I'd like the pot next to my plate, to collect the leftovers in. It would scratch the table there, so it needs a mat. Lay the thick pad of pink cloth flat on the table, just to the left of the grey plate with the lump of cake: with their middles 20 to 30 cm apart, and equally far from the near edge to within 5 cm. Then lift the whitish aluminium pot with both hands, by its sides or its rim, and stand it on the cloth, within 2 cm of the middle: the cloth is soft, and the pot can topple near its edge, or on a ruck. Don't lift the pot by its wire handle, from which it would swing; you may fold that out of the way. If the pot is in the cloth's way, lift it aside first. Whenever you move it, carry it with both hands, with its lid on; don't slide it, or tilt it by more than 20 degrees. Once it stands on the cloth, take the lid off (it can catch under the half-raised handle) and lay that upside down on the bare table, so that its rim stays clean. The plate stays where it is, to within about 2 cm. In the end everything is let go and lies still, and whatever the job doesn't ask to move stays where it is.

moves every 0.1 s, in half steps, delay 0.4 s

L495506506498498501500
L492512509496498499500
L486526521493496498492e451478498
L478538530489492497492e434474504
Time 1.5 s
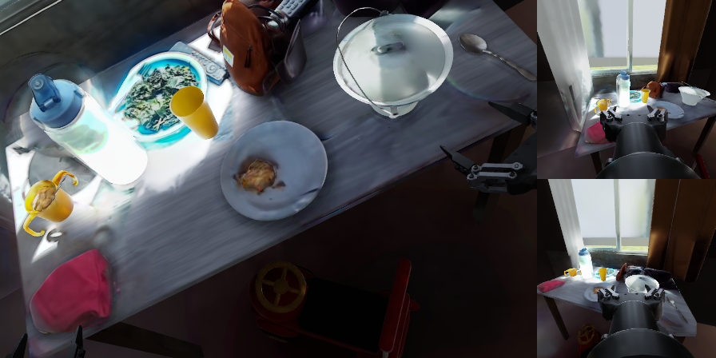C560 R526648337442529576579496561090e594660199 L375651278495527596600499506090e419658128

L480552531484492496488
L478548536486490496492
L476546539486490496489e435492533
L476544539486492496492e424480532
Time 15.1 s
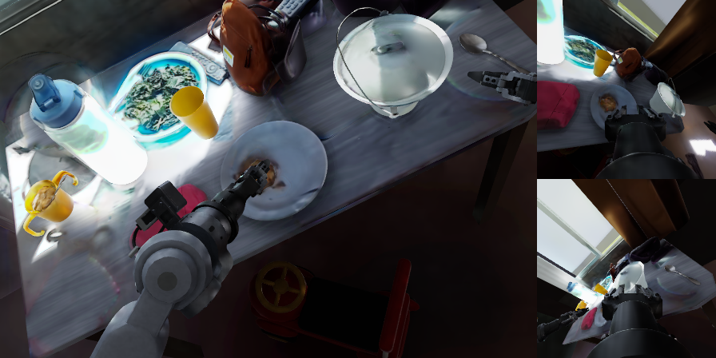C560 R539666369435539565569566530032e615639234 L448680348526558577580442517030e381655219

R518516532485506511500e509452543 L541498552502506480500
R518516530485506513500e512438546 L537498553502506480500
R519520528486504509500 L537498553504508480500
R518522524488504508500 L526502551503506482500
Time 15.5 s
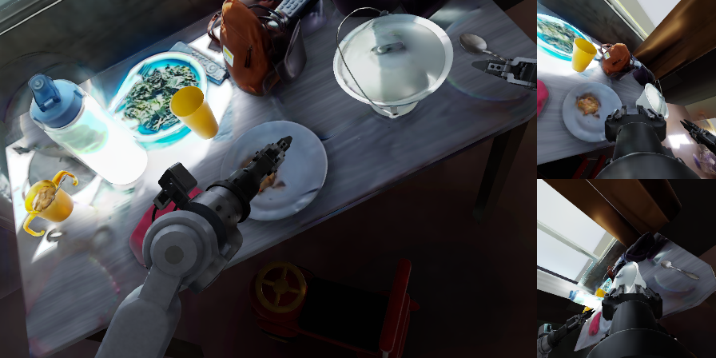C560 R542669375433540563563575520032e617631242 L459678357540550577570429509030e387658224

R512510519492502507500e501470529 L518506536500504487500
R508506512493502504500e504460526 L513504529501504489500
R509506510 L515502527501504491500e501482523
R504506505497500503500 L513502523500502494500e496480522
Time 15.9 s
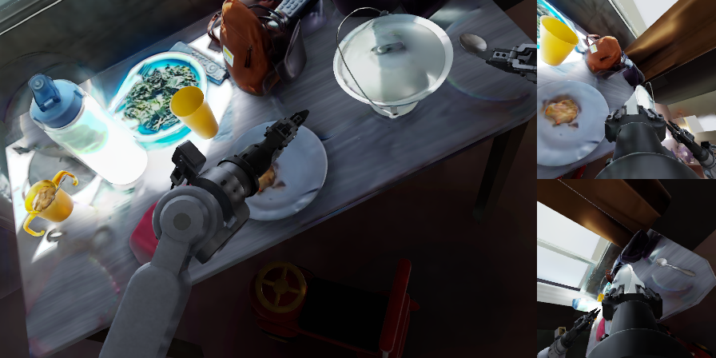C560 R544672381431540561556582510032e618623249 L467677368550541576560420504030e392659230

R504504505 L510504518501502496500
R504504505e502472514 L511506515500502494500
R503502503e503464516 L510506512
R506506505496502499500 L509504510499502496500e494484514
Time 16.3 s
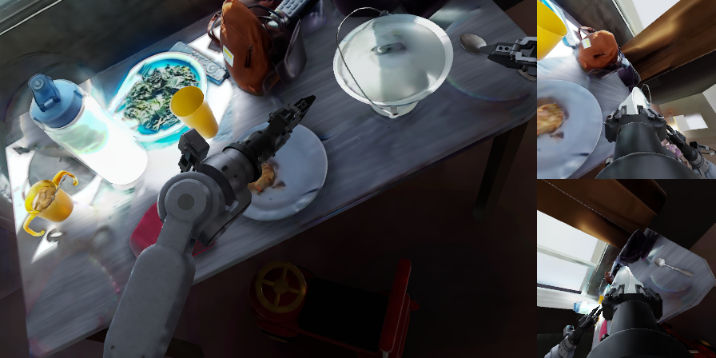C560 R545673383431540560554584507032e618619253 L470677374554536576554416501030e394657235

R504506505 L512500511501504496500e492480515
R504502507497500503500 L504506513501502497500
R504504505 L502506508
R503502503e500484508 L507504502
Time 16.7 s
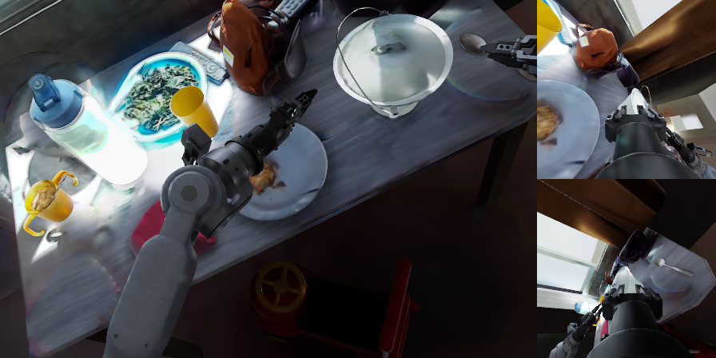C560 R546674384431540560553584505032e618617255 L472676376557534575550414501030e395656237

R502502499e502478508 L506502500e495492506
L506502498e495492504
L501504497
hold
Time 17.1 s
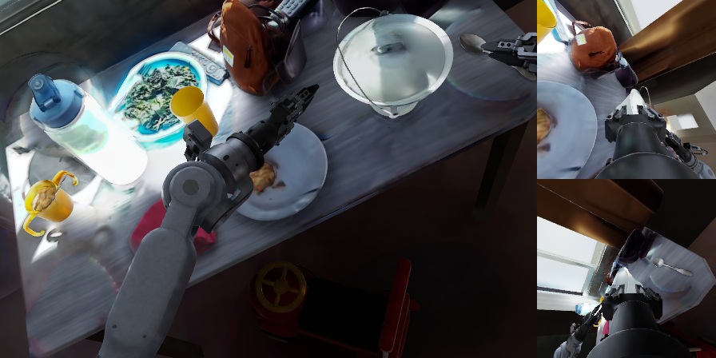C560 R546674384430540559552585504032e618618255 L472677378557533575550413500030e394654239

hold
hold
hold
R490506509 L509508510
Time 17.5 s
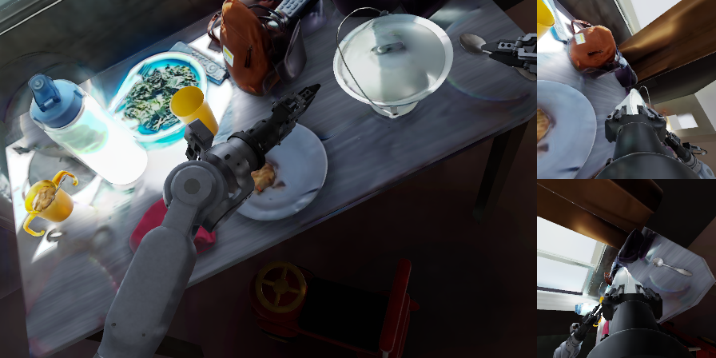C560 R546674384430540559552585504032e617618257 L473677378558533575550413500030e394653240

R479510519 L515510521
R463518528 L524516539
R460518533 L527518546
R470512524e482524524 L520516531e519480534
R477510522e486508523 L512514526e511478528
R481512520 L513512527
R478514517 L516510524
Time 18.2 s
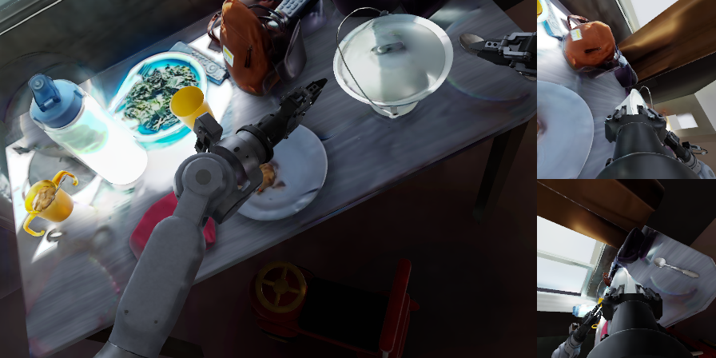C560 R540678389430541559553585504032e614626259 L477680384558532575549413499030e398652244

R488508510 L507504515
R492506507e497494511 L504504513
R490508509e498490513 L509504514e503480518
R490508509 L512504513e504478520
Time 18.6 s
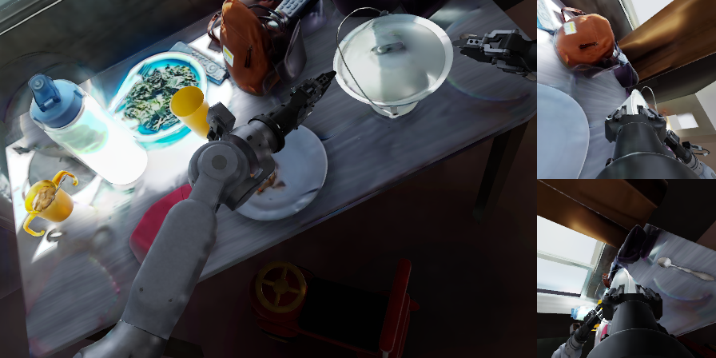C560 R536679394430540559552585504032e611630263 L480682389558533575549413500030e402649249

R490506509 L506504513
R493506504 L505502509
R493506504 L505502509
R492506507e497492511 L508502512
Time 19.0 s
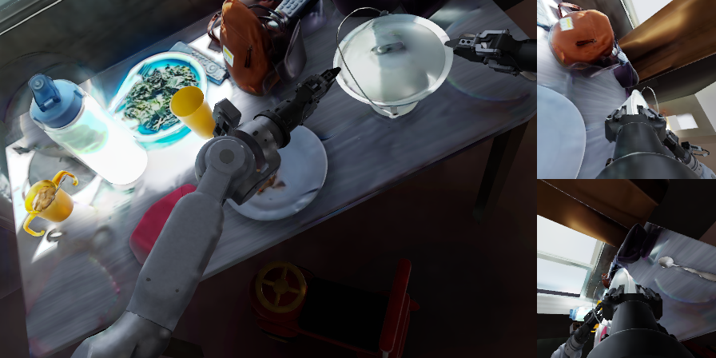C560 R534680395430540559552585504032e609631265 L482683391558533575549413500030e404647252

R491506505e499488511 L507500510
R499504503500500500469 L504498505500500500470e499486509
R503502501500502500469 L499498503500500500470e495488506
R504504499500500500480 L497500503501500502482
